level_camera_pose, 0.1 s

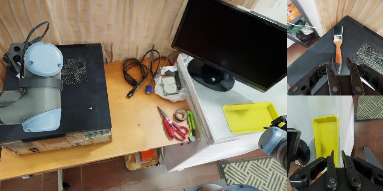R 564 677 258, -7 90 44, 12 44 -89, 25. L -304 614 376, -42 85 31, 60 0 80, 44. Camera 851, 10 86 50, 99 -11 0
R641669314493590544512544411025 L424654344458585531560500580044

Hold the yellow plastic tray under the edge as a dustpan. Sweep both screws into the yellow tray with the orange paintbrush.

R641671315493590544512544411026 L423655345458585531560500580043
